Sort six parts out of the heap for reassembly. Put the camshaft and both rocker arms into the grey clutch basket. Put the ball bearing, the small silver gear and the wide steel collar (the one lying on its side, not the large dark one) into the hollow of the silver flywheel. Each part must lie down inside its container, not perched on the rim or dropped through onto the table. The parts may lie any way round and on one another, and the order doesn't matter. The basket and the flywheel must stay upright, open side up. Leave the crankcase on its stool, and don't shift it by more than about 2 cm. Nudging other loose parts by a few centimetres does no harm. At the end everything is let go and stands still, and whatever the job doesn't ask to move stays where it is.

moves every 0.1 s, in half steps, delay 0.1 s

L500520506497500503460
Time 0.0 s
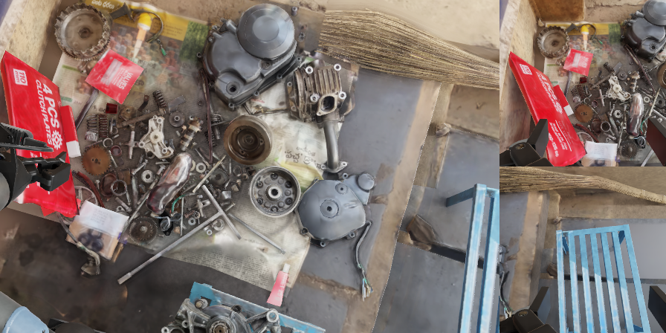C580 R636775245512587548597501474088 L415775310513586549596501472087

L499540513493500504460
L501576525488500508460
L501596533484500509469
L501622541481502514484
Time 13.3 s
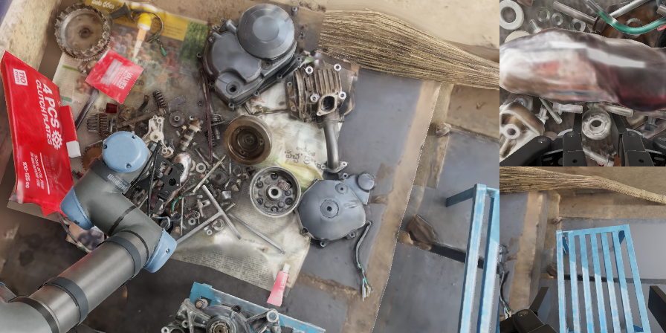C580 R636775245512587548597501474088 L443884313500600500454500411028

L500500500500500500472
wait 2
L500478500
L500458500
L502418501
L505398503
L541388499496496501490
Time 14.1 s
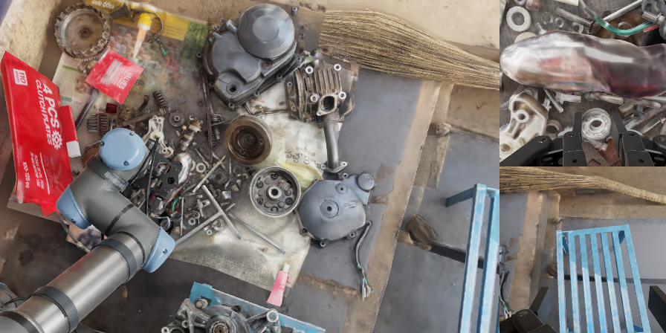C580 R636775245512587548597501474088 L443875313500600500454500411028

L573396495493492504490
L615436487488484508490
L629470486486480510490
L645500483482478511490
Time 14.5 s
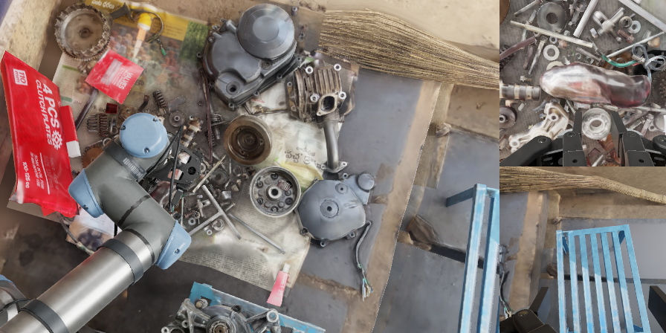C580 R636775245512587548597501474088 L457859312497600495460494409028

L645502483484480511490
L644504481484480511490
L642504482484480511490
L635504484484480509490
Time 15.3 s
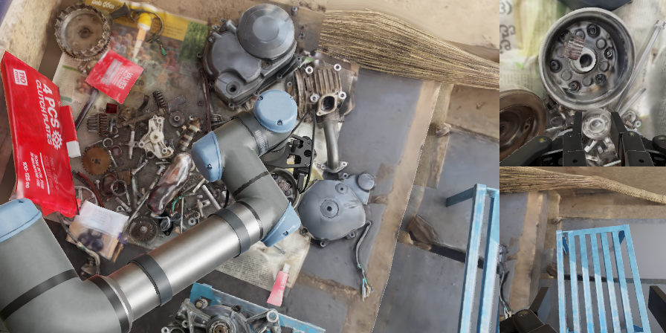C580 R636775245512587548597501474088 L504860306489596474484473405028

L538500496495494504490
L516500498
L510500499
hold
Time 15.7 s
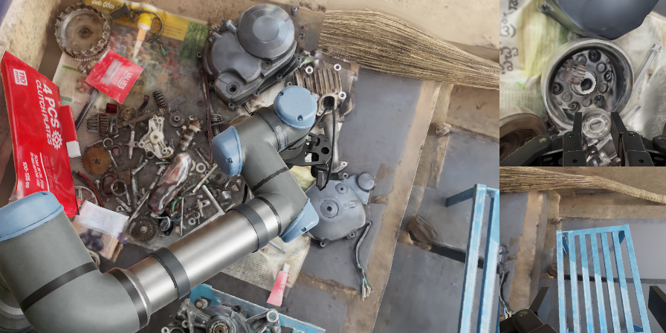C580 R636775245512587548597501474088 L510861306488595471488470405028

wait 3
L497514497
L495530491
L492546486
L493550483
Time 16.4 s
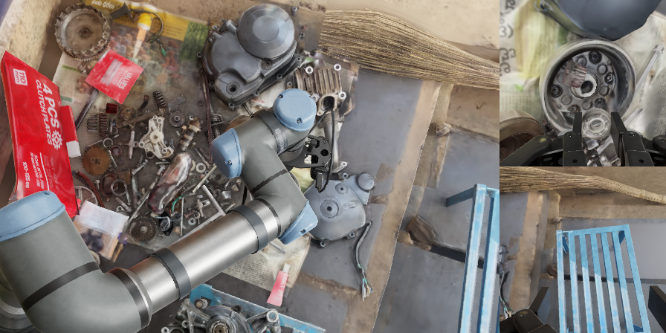C580 R636775245512587548597501474088 L510864305488595471488470405028

L492546486
L494540487
L495526491
L496518495
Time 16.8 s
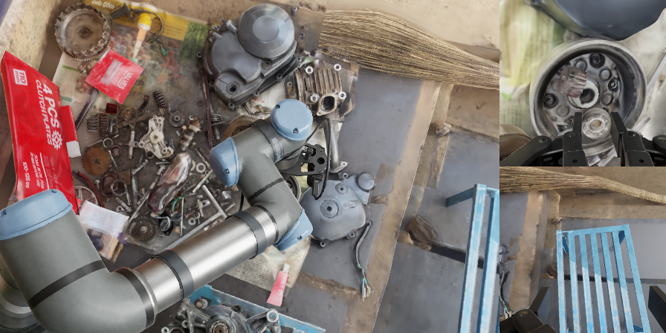C580 R636775245512587548597501474088 L509871302488595471488470405028

L497508497
L498506499
hold
hold
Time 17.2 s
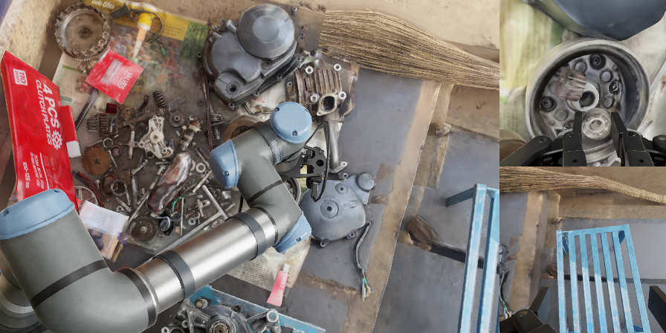C580 R636775245512587548597501474088 L509873302488595471488470405028

hold
L498500501502500499514
L498500501502500499507
L498498501500500500507
hold
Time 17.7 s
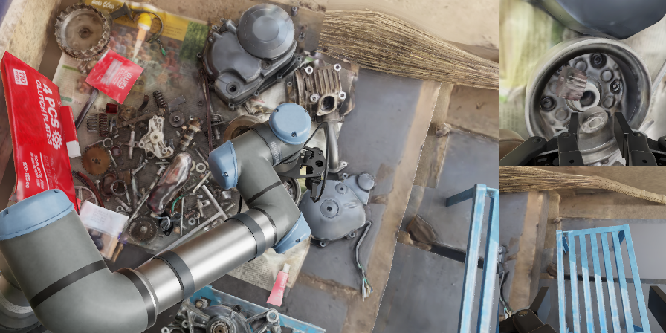C580 R636775245512587548597501474088 L509873302488595472488470405035

hold
hold
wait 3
L504478505
L506456513
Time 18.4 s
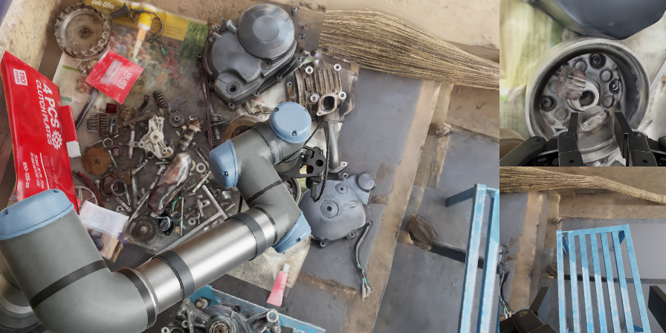C580 R636775245512587548597501474088 L509872302488595471488470405035

L492426523503496495500
L474416528504490491500
L431446521507478481500
L397486510510468475500
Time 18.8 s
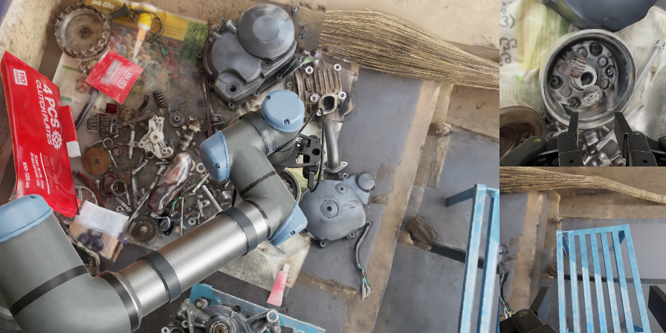C580 R636775245512587548597501474088 L506861306492596473491472404035

L391512503512468474500
L411508501509474479500
L444506501505484488500
L463504500504490493500
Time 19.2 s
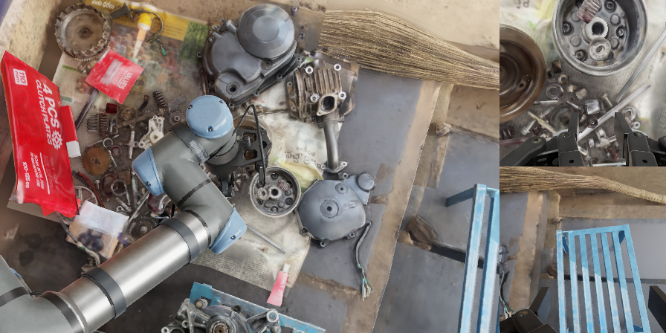C580 R636775245512587548597501474088 L489861307511597479504478403035

L485500500501496496500
L494500500
hold
hold
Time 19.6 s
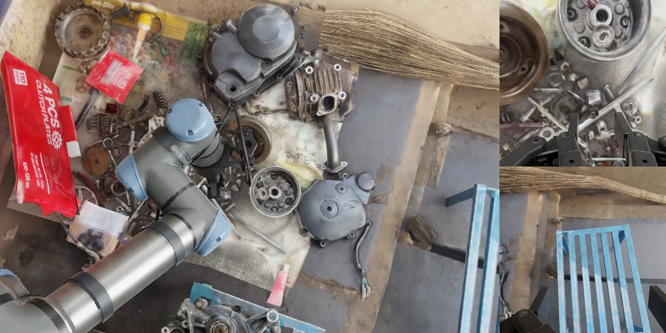C580 R636775245512587548597501474088 L485861307514597480507479403035

hold
L503518495504500505492
L505536488505500509492
L507558481505500511493
L509568479502500508500
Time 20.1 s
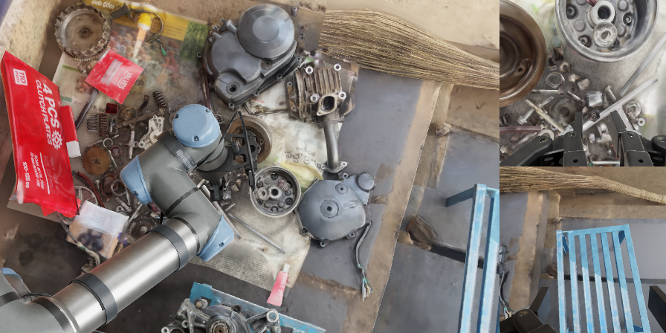C580 R636775245512587548597501474088 L486865306511598482507481402027

L508566483
L505558486
L502544491
L502536491
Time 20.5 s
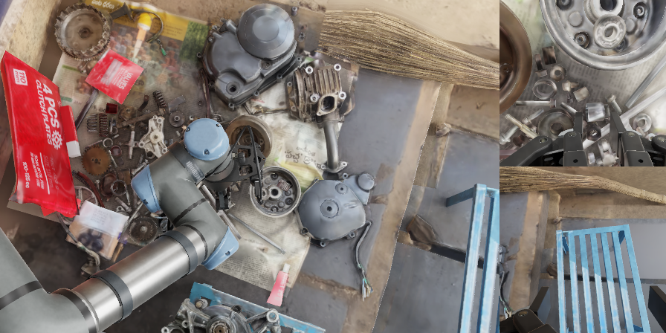C580 R636775245512587548597501474088 L487876303508598482508482402027

L503524495
L501518496
L501508498
L499504498
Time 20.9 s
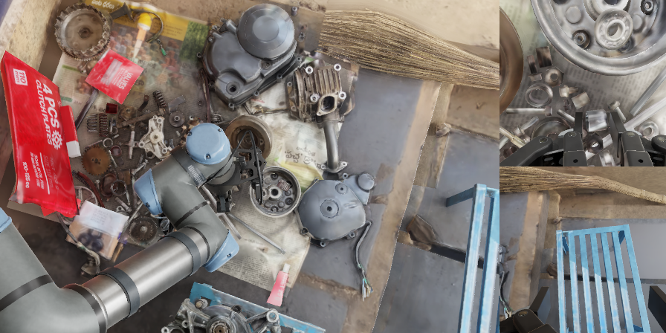C580 R636775245512587548597501474088 L488881302508598482508482402027

hold
hold
L499502498501500502473
L499502498501500502473
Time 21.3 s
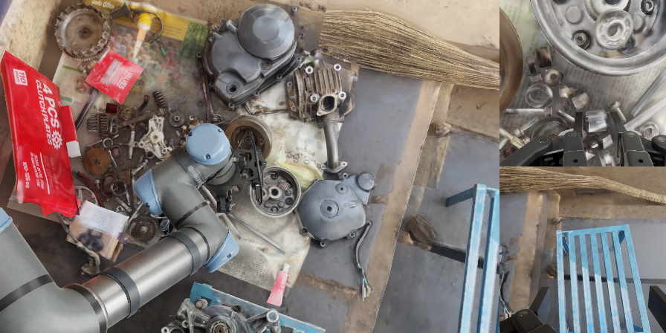C580 R636775245512587548597501474088 L488881302509598483508482402026

L499502498501500502475
L498500499500500500482
L498500499500500500482
L498500499500500500482
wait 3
L497478503
L496456507
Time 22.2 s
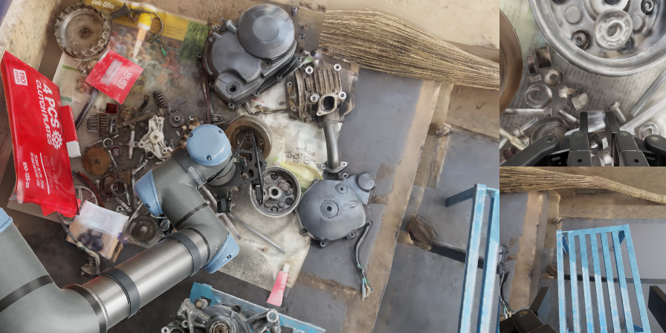C580 R636775245512587548597501474088 L488880302508598483508482402018

L502414516
L507392519
L526402513499474511490
L541432505498446521490
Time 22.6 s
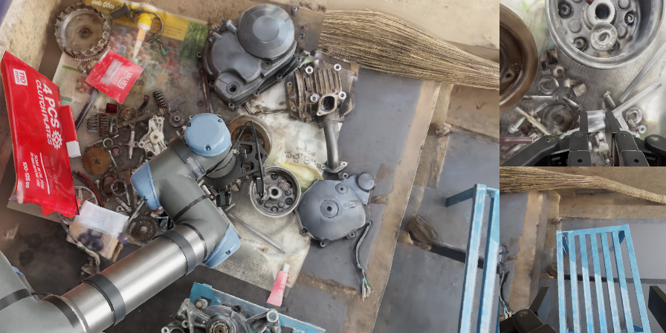C580 R636775245512587548597501474088 L488866304507598483509482402018

L558466499494418533490
L559482494495410535490
L566496492494404537490
L572502489494404537490
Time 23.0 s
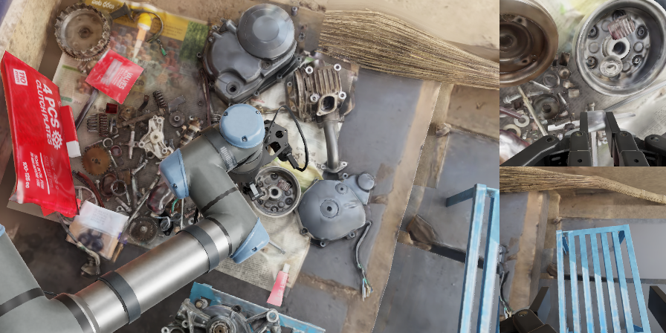C580 R636775245512587548597501474088 L497859304497598481557486419018

L572506489495412535490
L569506487494418533490
L556504491495434526490
L548502493496444522490
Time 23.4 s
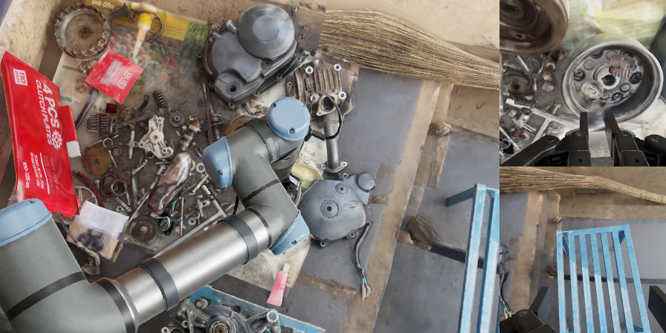C580 R636775245512587548597501474088 L510860302488596473593501462018

L529502494497464513490
L522502496498476509490
L508500498499490504490
L504500501
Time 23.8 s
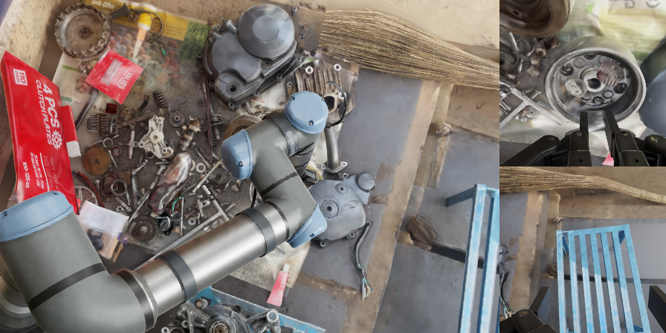C580 R636775245512587548597501474088 L515861301487594468598508484018

hold
hold
hold
L503508497503488503490
L506520492504474507490
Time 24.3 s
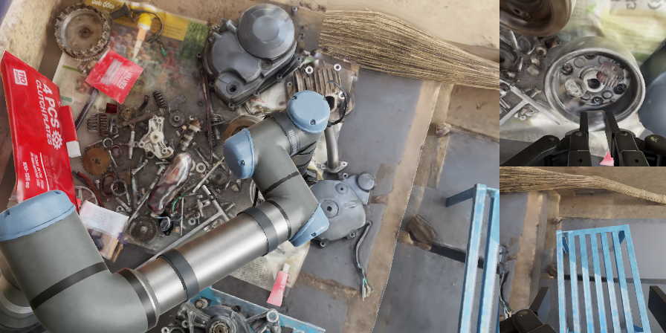C580 R636775245512587548597501474088 L515861301486594468598509485018

L505538486505466511490
L502548483505468511490
L497548482502480508490
L494542485501492504490
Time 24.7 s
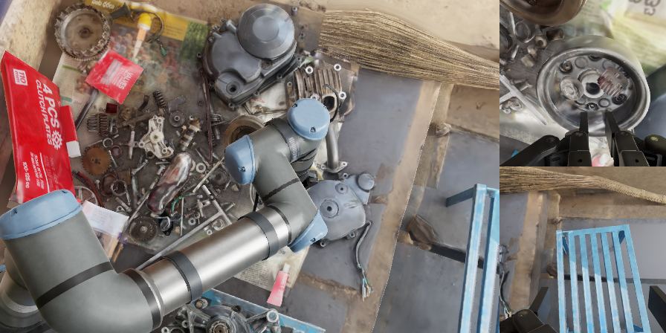C580 R636775245512587548597501474088 L516867299487594469599515504018

L495528489
L496518493
L499508496
L498504499
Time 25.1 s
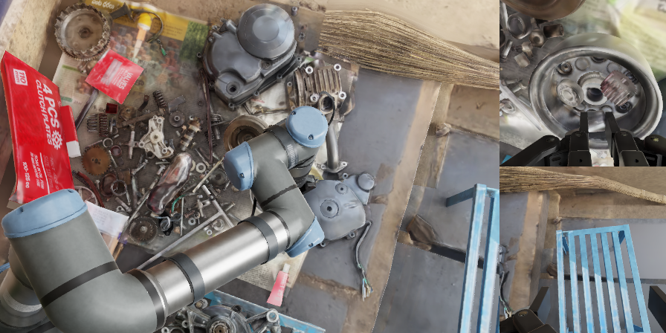C580 R636775245512587548597501474088 L515872297486594469598516506018

hold
hold
hold
L500502500500500500514
L500500500500500500507
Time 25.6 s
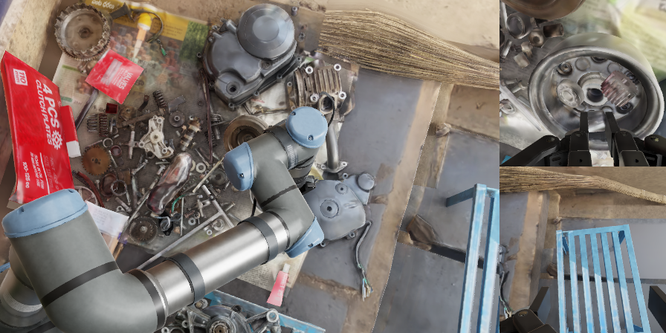C580 R636775245512587548597501474088 L515872297486594469598516506018

L500500500500500500507
hold
hold
hold
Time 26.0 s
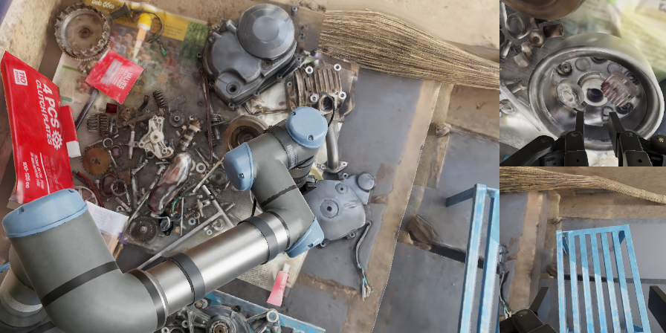C580 R636775245512587548597501474088 L515872297486594469598516506024

hold
L502482506
L505464511
L501432525
L494416531
L447440525499522490500
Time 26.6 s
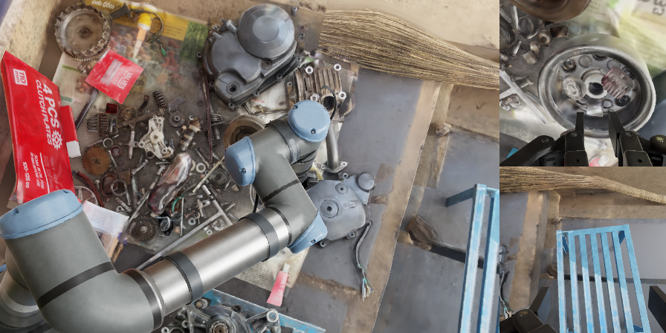C580 R636775245512587548597501474088 L515865300486594468598517506024

L408478513499542482500
L374508503499554475500
L374512503500550477500
L378514502499546480500
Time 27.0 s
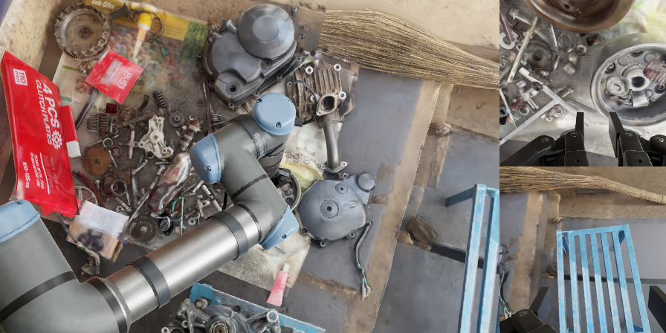C580 R636775245512587548597501474088 L499861302488595471598506482024

L387512502499544482500
L409510502500534485500
L426508502501528487500
L453504502500518492500
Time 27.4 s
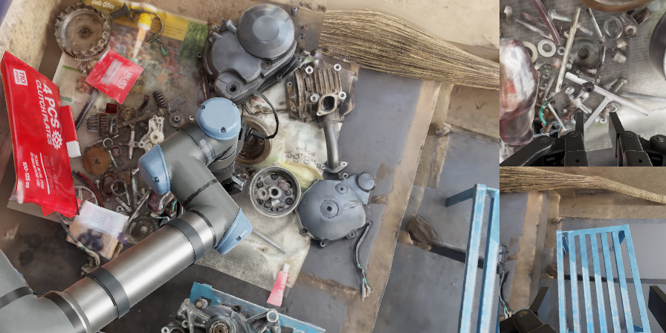C580 R636775245512587548597501474088 L479863302492596473591496458024

L468502503500514494500
L488500501501506498500
L496500501
hold
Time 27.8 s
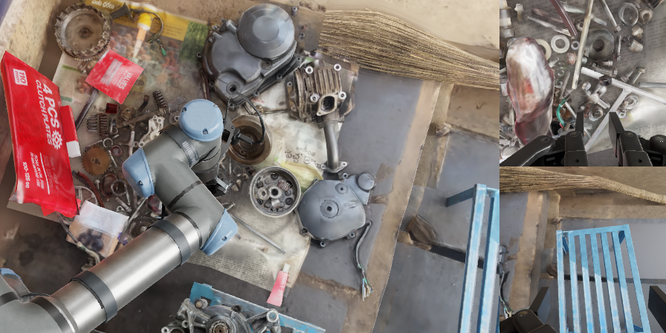C580 R636775245512587548597501474088 L474864302492596474587493451024

hold
hold
L500516494500498500520
L499534488499494498520
L497558480500494500518
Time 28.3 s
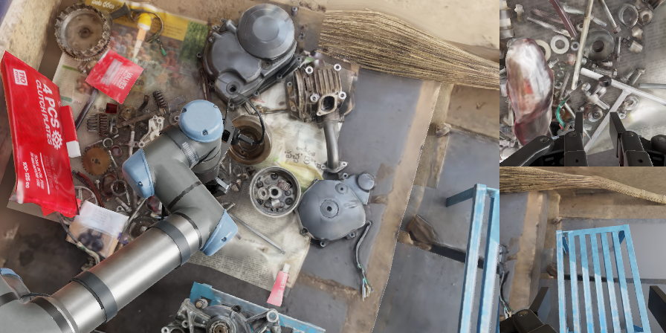C580 R636775245512587548597501474088 L474865302493596474587493451032

L496568478500494500505
L496566478
L497558482
L498544486
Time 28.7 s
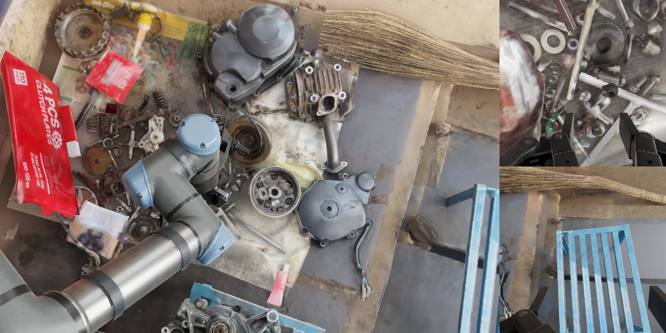C580 R636775245512587548597501474088 L473876298494596474589493454044

L497536490
L498524492
L498516494
L499508496
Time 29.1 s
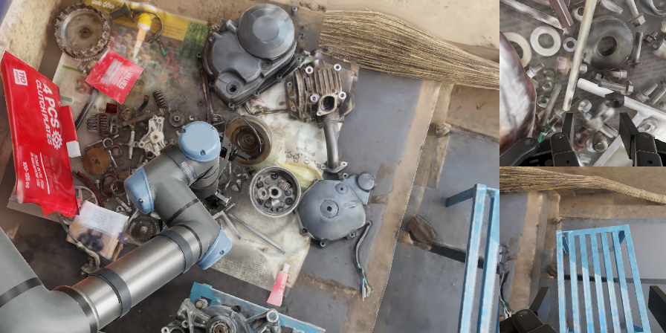C580 R636775245512587548597501474088 L473882297494596474589493454044

L499504498
hold
hold
L500502500498500501460
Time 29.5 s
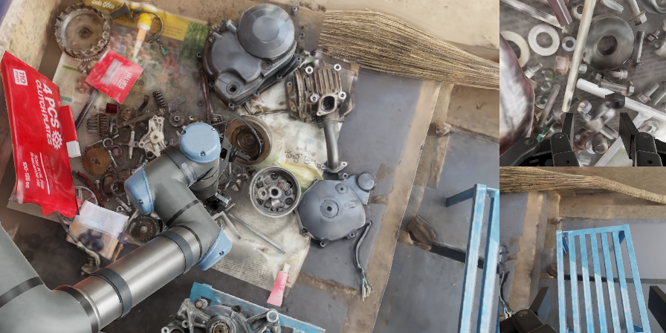C580 R636775245512587548597501474088 L473883296494596474589493454044

L500500500498500501460
L500500500500500500460
L501498502500500500469
L501498502500500500469
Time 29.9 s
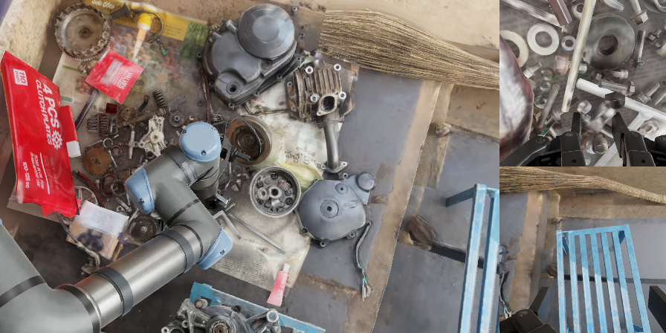C580 R636775245512587548597501474088 L473883296494596473589493454030

L500498500500500500470
hold
hold
hold
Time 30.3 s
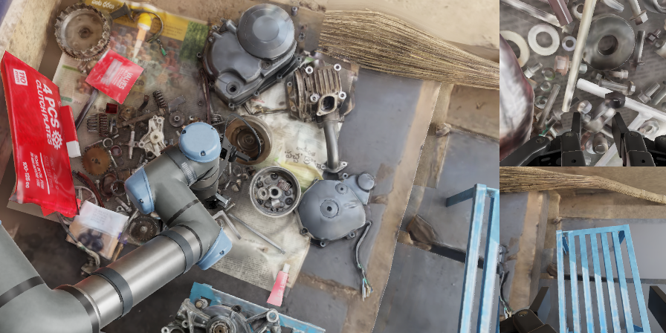C580 R636775245512587548597501474088 L473883296494596473589493454030

hold
L502476508
L504454514
L504416528
L501396535
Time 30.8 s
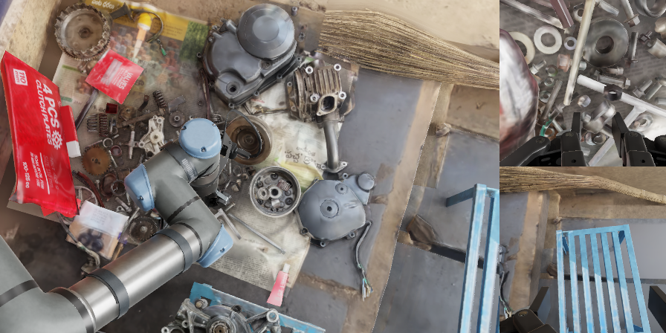C580 R636775245512587548597501474088 L473878298493596473589493454030

L482394565499512498490
L465408584500524500490
L435448611500550500490
L422476617500568500490
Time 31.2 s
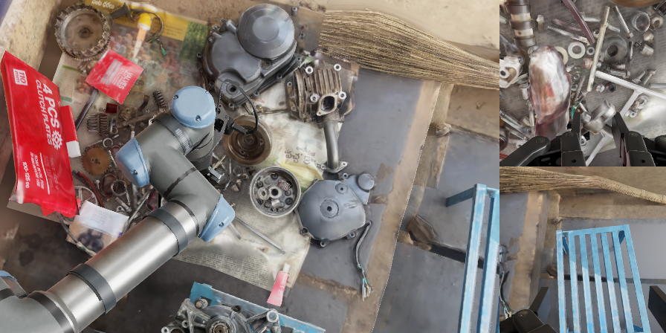C580 R636775245512587548597501474088 L469860310491596474584493446030

L406502627500578500490
L406504627500574500490
L405506630500570500490
L407506629500570500490
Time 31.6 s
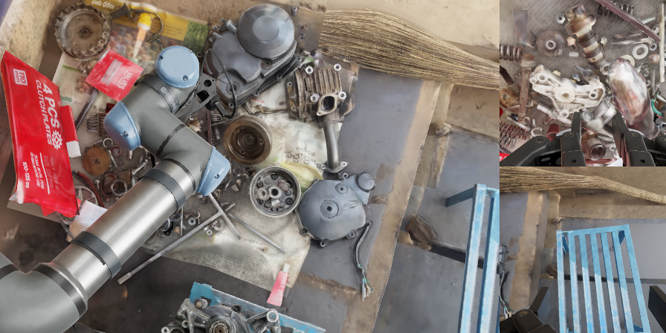C580 R636775245512587548597501474088 L453859332481596481550493414030

L405506630500572500490
L405506632500572500490
L405504632500572500490
L407504631500570500490
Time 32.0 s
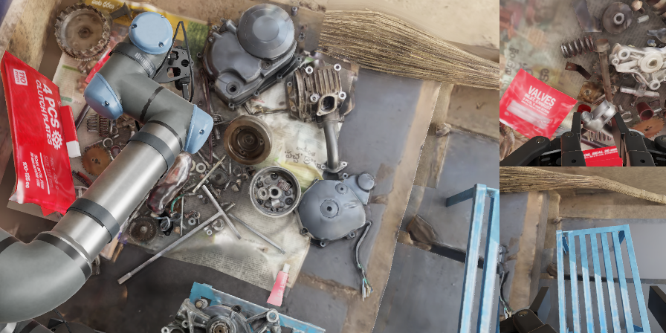C580 R636775245512587548597501474088 L436859356474596491508493401030

L405506632500572500490
L405506632500570500490
L411506622500566500490
L419504613500562500490
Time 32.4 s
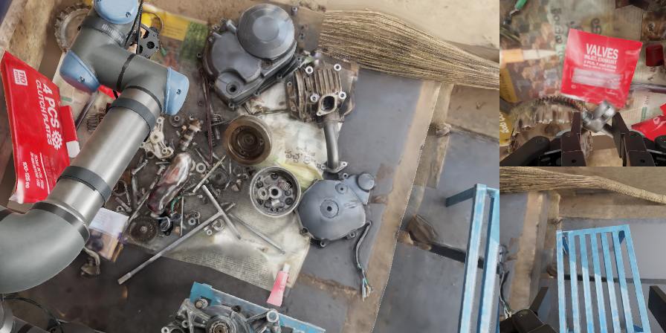C580 R636775245512587548597501474088 L419860380473596503464493407030

L434506593501552502490
L444504577501542502490
L464504549500526500490
L474502534500518500490
